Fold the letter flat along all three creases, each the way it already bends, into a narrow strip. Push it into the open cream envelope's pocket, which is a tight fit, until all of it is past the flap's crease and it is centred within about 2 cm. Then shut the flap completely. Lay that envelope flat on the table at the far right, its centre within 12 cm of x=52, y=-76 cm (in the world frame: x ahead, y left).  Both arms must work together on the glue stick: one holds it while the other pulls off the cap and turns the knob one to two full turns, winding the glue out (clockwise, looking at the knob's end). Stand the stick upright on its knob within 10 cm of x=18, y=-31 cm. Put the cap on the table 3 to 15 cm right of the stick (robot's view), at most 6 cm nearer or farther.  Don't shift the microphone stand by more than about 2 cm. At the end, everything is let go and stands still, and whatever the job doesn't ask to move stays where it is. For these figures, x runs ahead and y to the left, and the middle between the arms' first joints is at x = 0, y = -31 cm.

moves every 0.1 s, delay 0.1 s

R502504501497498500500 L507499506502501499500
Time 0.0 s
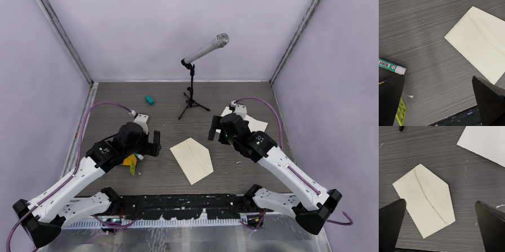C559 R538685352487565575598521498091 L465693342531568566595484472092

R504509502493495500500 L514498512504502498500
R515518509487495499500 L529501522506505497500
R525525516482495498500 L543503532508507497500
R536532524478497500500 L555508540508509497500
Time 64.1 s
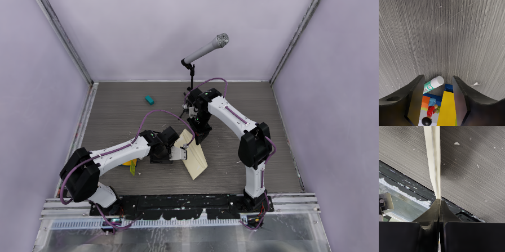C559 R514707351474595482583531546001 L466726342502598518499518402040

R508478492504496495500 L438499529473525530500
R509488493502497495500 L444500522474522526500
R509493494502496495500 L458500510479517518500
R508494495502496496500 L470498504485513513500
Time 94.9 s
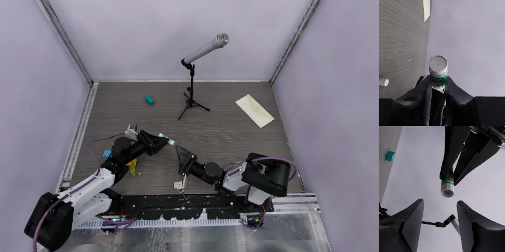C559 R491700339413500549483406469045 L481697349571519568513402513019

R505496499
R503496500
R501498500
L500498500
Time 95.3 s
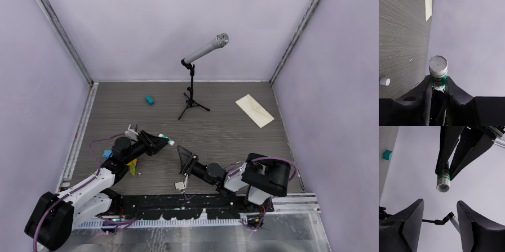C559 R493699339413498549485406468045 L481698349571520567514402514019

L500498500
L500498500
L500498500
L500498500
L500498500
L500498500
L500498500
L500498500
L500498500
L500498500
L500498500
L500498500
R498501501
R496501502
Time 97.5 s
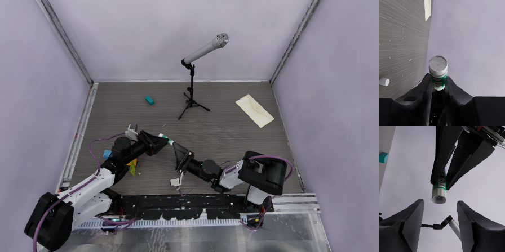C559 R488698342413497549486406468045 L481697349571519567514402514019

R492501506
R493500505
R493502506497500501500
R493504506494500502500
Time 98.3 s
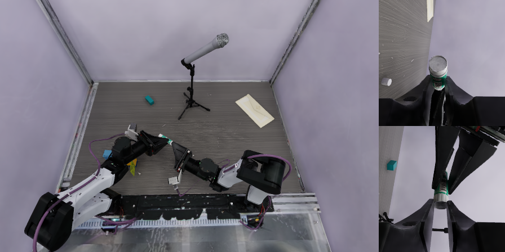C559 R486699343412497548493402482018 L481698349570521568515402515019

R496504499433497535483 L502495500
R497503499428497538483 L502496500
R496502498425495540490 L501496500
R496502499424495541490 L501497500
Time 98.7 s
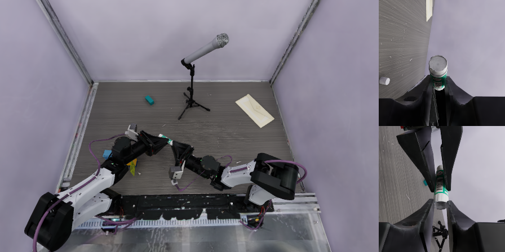C559 R486697343413496548525411538018 L481698349571520568513402516019

R495502498423493542490
R495502497423492542490
R496502497423491542490 L500503499
R496500497423491543490 L500503499
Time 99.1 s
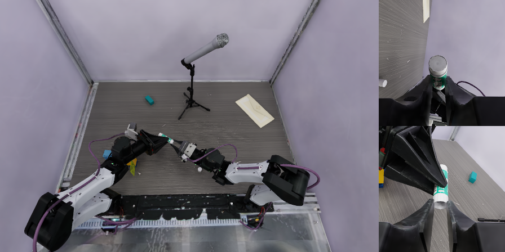C559 R487694345413494550549472582018 L481697349570519568512402514019

R496499497424490543490 L500503499
R497497497425490544490 L500503498
R497497498426490545490 L500503499
R497496499426491546490 L500504499
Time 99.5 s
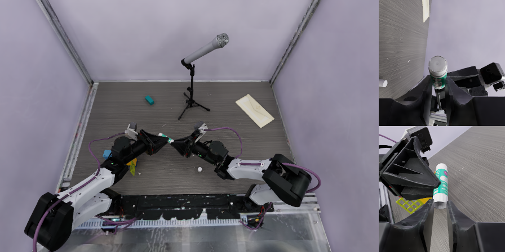C559 R488695346414495550541550576018 L481696349571518568513402513019

R498496500427492546490 L500504499
R499495499428492547490 L500503499
R500499499435493542490 L501503498
R500502499441495538490 L501503498
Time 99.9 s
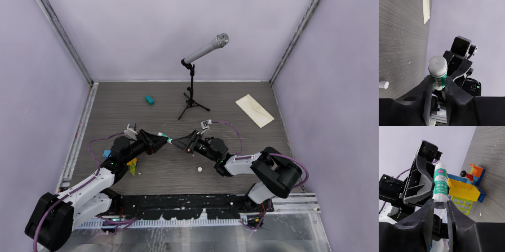C559 R488696348414497550509597522018 L481696350570518569513402512019

R500504498455496528490 L501503498
R499506498467497519490 L501503498
R500505498480498511490 L502503497
R500505499488499506490 L502503497
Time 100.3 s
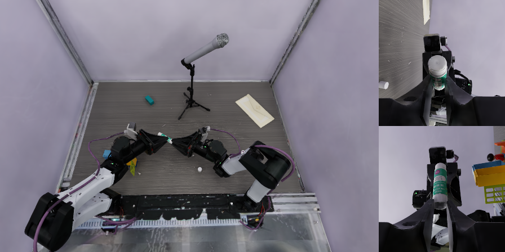C559 R487697348413497549484596478018 L480696350570518569513402512019

R500504499494500503490 L502503497
R500504499497500501490 L501503497
R500504499 L501503498
R500504499 L501503498
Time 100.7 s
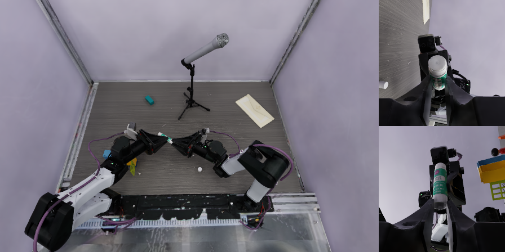C559 R487697348413497549481594471018 L481696350570518569513402513019

R500504499 L501503498
R500504499 L501503498
R500502500 L501502498
hold
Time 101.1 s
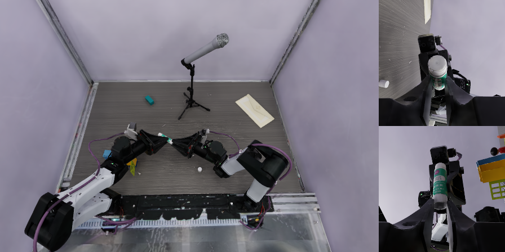C559 R488698347413497549480594471018 L481697350570519569513402514019

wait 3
R500501500
R500504500505501495527
R499507500511501491527
R500509501525502481525
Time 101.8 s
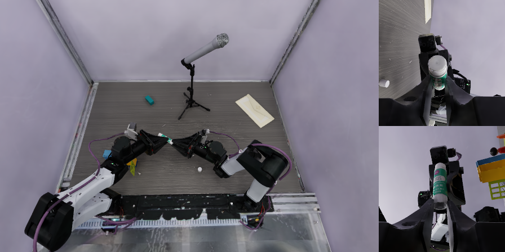C559 R488699347413498549481594472030 L481697349572519567514402513019

R500508501537502474500 L495500506500496499490
R501502501552502466500 L493500509500494499490
R502495502564502461500 L494498510500494499490
R502490503571502457500 L495494509501495499490
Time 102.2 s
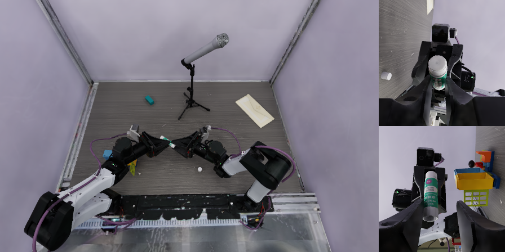C559 R488702347414501551503600502044 L483699346574521564515402514019

R501489505575502455500 L495494509501495498490
R499489505576503454500 L496493508501496498490
R500487505577504454500 L498493505502497498490
R500486505578505454500 L500495502
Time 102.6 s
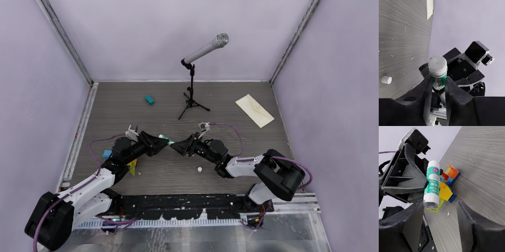C559 R488700346414500551536569562044 L481698348572520567514402514019

R501482506578505455500 L501496501
R500479507579506455500 L501497499
R500477507580506456500 L502499499
R500476506580506457500 L502499498
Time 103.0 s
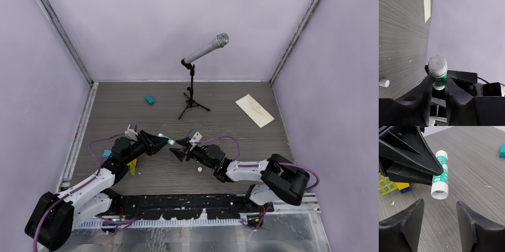C559 R487700345413500550550495587044 L481697349571519568513402513019

R500475505580506458500 L501499498
R500476504580506459500 L501500499
R499481503580507459500
R500487501577506459500
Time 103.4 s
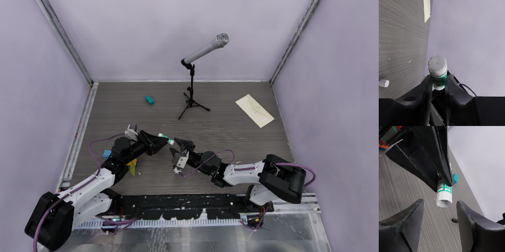C559 R486697344413498549533424556044 L481697349571518568513402513019

R501490499575506460500
R502492499564504466500
R502492499554503472500
R502492500537502482500
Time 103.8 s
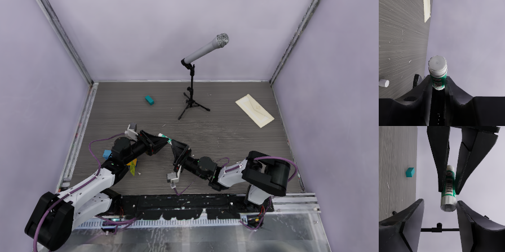C559 R485700344413500549497400496044 L481697349571518568513402513019

R502492500525501489500
R502490501515501496500
R503491501509500499500
R503493501505500501500
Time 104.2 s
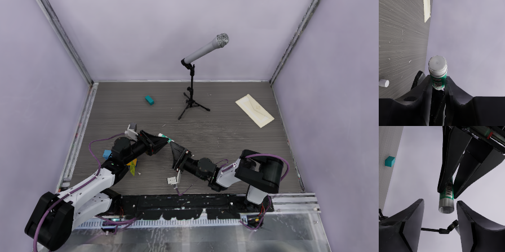C559 R485700343413500549485405472044 L481697349571518568513402513019

R503495501503500501500
R502495500
R502496501
R502497501
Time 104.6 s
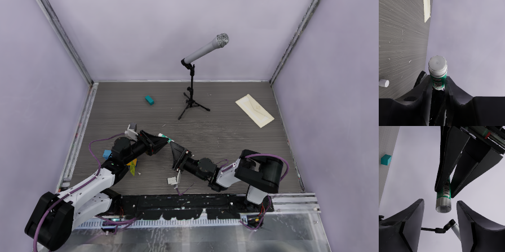C559 R485699343413499549484406470044 L481697349571518568513402513019

R501497500
R500498500
hold
hold
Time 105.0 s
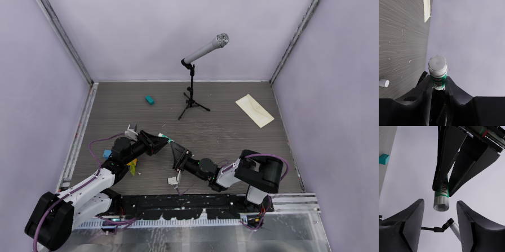C559 R485698343413497549485406469044 L481697349571518568513402513019

hold
hold
hold
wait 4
R499499501
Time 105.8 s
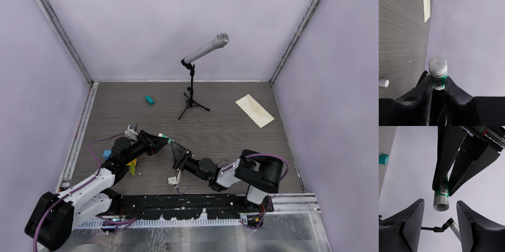C559 R485698343413497549485406469044 L481697349571518568513402513019

R499501501497499501500
R500502502494499502500
R499505501482499508460
R499508501471499513460
R498506499455498523468
R498507498442497530483 L500497500
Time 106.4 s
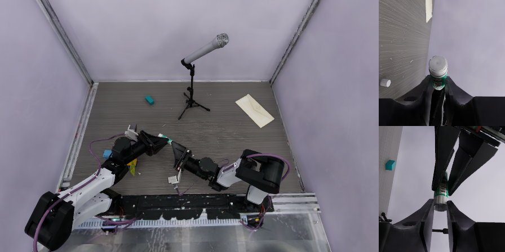C559 R485699344412497548493402481018 L481698349570520568514402514019

R497505498431497535483 L500497500
R497504497426496539483 L499497501
R496502497423495541490 L499497501
R496501497422495542490 L499498501
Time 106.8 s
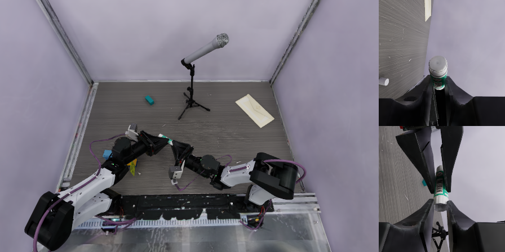C559 R486697343412496548524410537018 L481698349571519568512402515019

R496500497421494542490
R496499497421493542490
R497498497421492543490
R497497497421492543490
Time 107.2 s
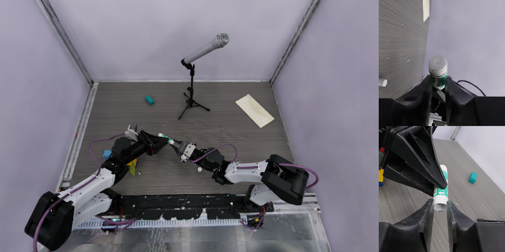C559 R486695345413494549548470582018 L481697349571518568512402514019

R497496497422491544490
R498494498423491544490
R498494498423491545490
R498494500424492546490 L500503500
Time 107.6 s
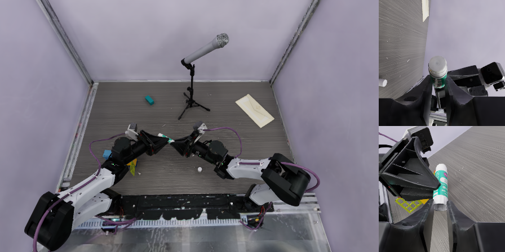C559 R487695346413495549541549577018 L481697349571518568512402513019

R499493500425493547490 L500502500
R500493500426493547490 L500502500
R500497499433494543490 L500502499
R500500499439495538490 L500502499
